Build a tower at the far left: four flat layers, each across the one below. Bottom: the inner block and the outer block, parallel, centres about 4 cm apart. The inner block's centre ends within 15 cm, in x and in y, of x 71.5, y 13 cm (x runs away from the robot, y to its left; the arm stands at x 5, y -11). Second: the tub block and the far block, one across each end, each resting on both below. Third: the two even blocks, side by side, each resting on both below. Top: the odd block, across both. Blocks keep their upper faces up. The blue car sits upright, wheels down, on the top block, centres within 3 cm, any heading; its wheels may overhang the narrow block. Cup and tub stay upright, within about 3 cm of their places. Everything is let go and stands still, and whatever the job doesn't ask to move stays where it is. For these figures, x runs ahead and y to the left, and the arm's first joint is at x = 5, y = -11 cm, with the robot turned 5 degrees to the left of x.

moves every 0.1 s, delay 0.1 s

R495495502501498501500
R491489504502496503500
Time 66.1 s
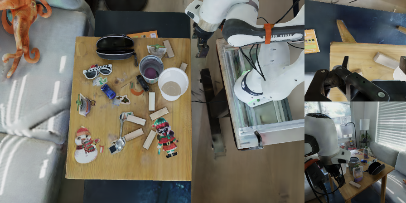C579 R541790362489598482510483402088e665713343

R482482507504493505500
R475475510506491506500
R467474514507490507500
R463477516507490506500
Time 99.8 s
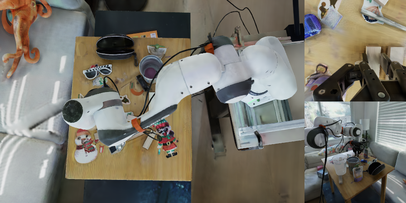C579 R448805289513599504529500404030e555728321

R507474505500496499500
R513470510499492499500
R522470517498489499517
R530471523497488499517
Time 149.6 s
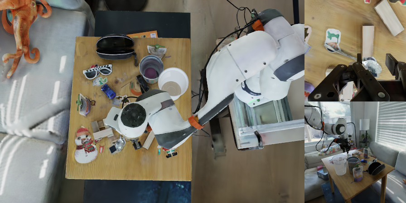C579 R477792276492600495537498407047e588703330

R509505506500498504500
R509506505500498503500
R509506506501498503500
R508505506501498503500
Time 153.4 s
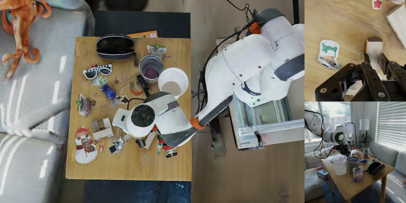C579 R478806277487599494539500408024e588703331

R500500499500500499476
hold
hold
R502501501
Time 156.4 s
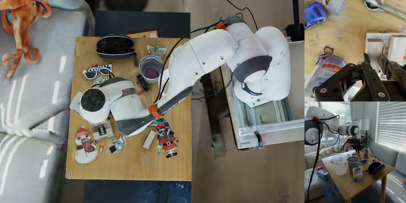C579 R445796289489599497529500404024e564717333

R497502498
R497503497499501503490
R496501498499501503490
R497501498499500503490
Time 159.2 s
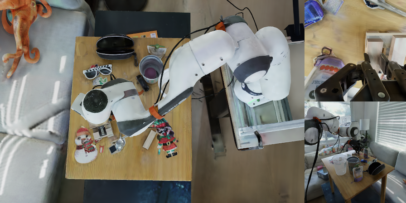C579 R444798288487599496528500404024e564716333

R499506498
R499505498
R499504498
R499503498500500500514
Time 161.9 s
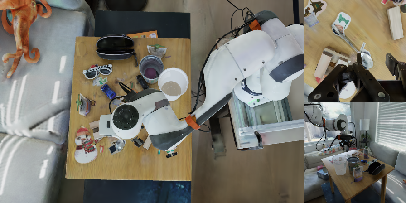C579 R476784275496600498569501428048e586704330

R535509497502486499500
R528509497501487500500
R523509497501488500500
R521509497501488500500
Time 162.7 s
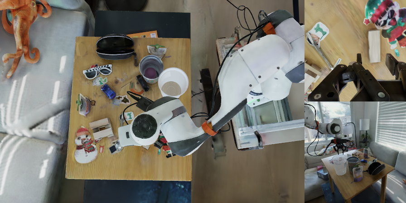C579 R491793273500600500582500443048e595701329

R507503496500493500500
R506504495499492500500
R506504495499492501500
R506503495499493501500
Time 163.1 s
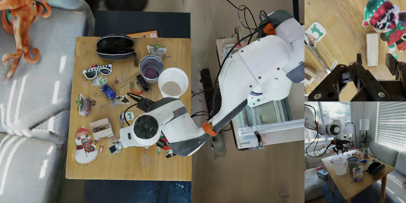C579 R493795272501600500585499447048e595701328

R505500496500494501500
R504497496500495501500
R503495496500496501500
R502495496500496501500
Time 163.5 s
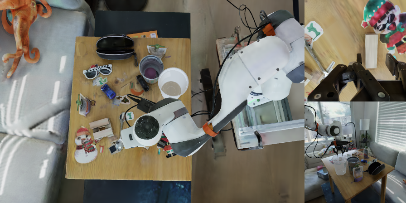C579 R493797272501600500586499449048e595701328

R502495497500496501500
R502495497500497501500
R501497498
hold
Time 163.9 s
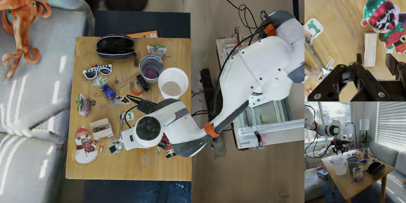C579 R494796271500600500587500451048e596701328

hold
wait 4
R499507500
R499515500
R499520500
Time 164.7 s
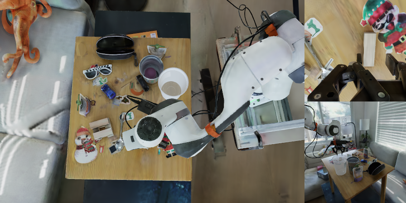C579 R494796271500600500588500452048e596700328

R498523500
R497522500
R496520500
R496517500
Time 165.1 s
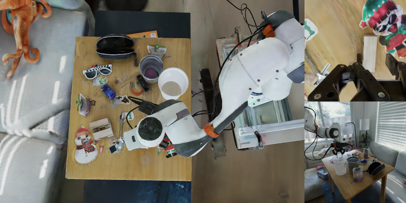C579 R495801271500600500588500452048e595701328

R496515500
R495512500
R495510500
R495507501
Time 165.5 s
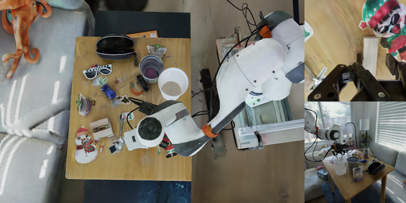C579 R495805271501600499588499452048e594701328

R495505501
R495504501
R495503501
R495503501501500500460
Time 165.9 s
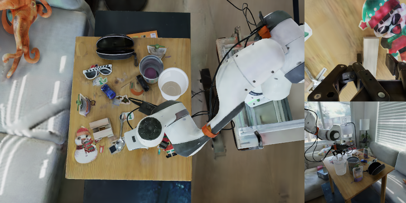C579 R495806271501600499588499452048e594701328

R495503501501500500460
R495502501501500500460
R496501500501500500465
R497499499501500500474
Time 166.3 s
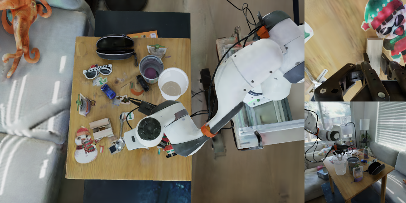C579 R494807272500600500588500453024e593701328

R498499498500501500476
R499499499500501500476
R500499499500500500476
hold
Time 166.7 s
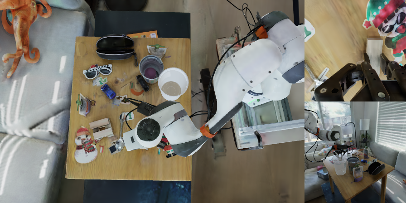C579 R494807271500600500588500452024e592702328

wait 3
R501496501
R501492501
R501485501
R502479502
R499472504501495499490
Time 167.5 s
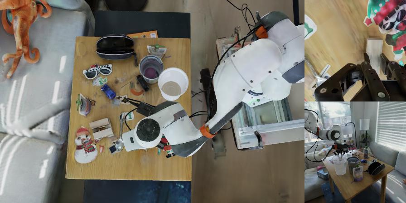C579 R493805271499600500588500453024e592702328

R496466506501491499490
R487464508501486499490
R480464510500483499490
R473467511500481499490
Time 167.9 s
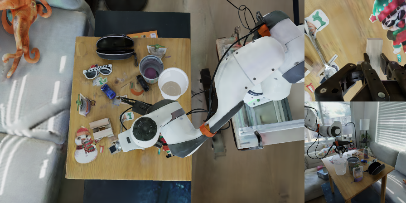C579 R488795272499600500592501460024e591702329

R468472510500480498490
R463477509500480497490
R460480508500480497490
R458484508499480497490
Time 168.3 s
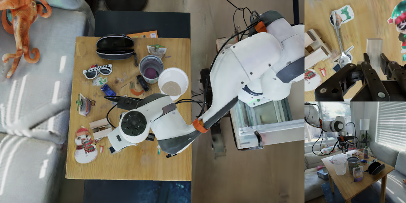C579 R479786275498600501597503477024e586704329

R457485508499480497490
R456489508499480497490
R454491507499480497490
R454496506499480497490
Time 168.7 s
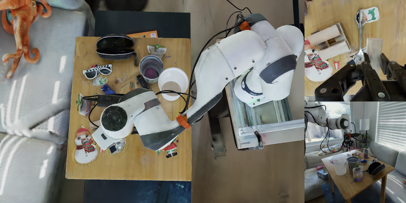C579 R466782279498600502600502494024e576709330

R453501506498480497490
R455508505498479497490
R458511504498480497490
R468510501499484498490
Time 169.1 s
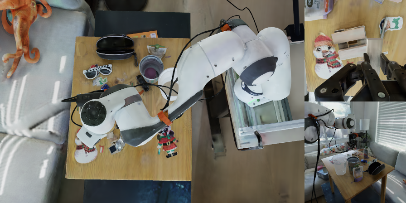C579 R453784282499600502599501512024e565717330

R476512499499486498490
R484512498499487498490
R488511499499488498490
R492506500499490499490
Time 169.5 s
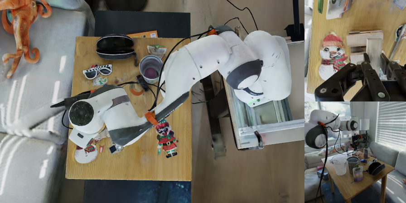C579 R447789282499600502597500522024e558723329

R496505501499493499490
R498505501499495499490
R499505500499496499490
R499504500499496500490
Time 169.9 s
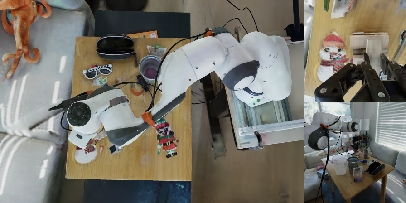C579 R446792282500600502597499525024e556725329

R499505500498496500490
R499506500498496500490
R499506500498496500490
R499506500498496501490
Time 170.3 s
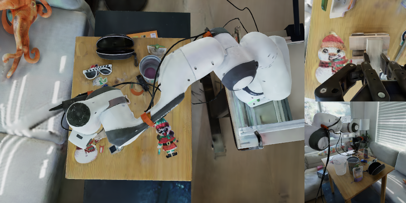C579 R446794282501600502597498525024e556725329

R499504500498496501490
R499502500498496501490
R499500500499497501490
R499500500498497501490
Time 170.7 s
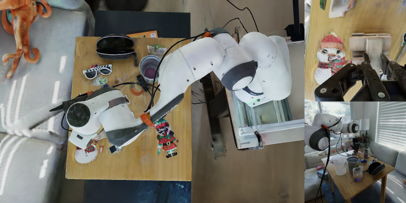C579 R446795282501600502597498526024e555726329

R499500500498497501490
R500500501499497501490
hold
R503498501
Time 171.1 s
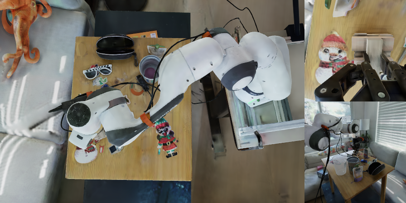C579 R445795282500600501596500528024e556726329

R503497501
R503497501
R503497501
R503498500
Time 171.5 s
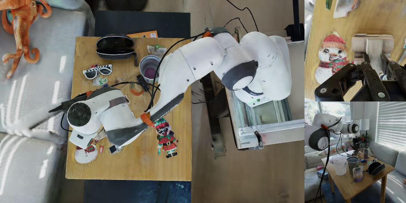C579 R445795283500600501596500529024e556725329

R502499499
hold
hold
hold
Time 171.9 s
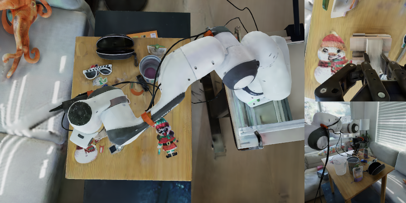C579 R446794283500600501596500529024e556724329

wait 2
R499503499
R499505499499499500490
R499506500
R499506500
R499504500
R500502499
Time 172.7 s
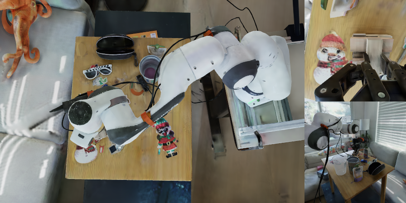C579 R446796283500600500596500529024e556724330

R500501499500500500523
R500501499500500500523
R500501499500500500523
R500500499500500500516
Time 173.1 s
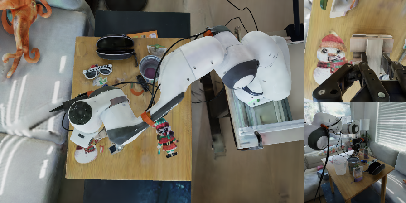C579 R446796283500600500596500529035e556724330

R500496499500500500507
R500492499
R500485499
R500478499
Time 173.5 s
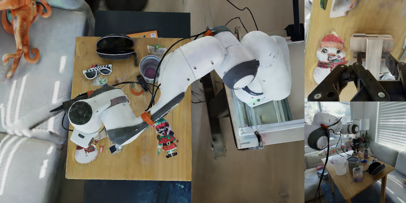C579 R446795283499600500596501529047e557724330

R501471505501496501500
R504467511503492501500
R509468523505489502500
R511471534507487502500
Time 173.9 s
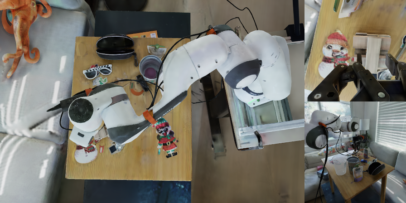C579 R445789284496600500594503534047e559722330

R515480544508487502510
R517488550509487502510
R518498551509487503508
R516505550509486504500
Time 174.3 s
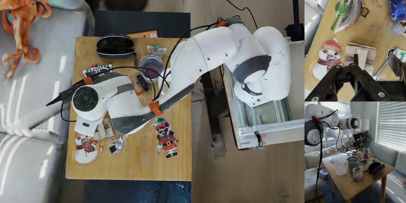C579 R448782296493600505588504547057e565716334

R516512548509486504500
R515515545509487504500
R512512534508491503500
R509511529508492503500
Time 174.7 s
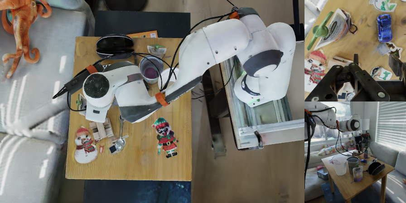C579 R451787309490599508582503558057e572710337

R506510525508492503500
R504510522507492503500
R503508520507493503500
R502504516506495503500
